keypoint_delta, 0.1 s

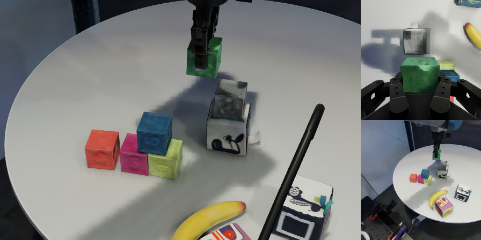R 43 535 805, -1 100 -1, -22 -1 -98, 46. Camera 750, 0 65 76, 100 0 0

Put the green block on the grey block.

R518503506492499462509500540
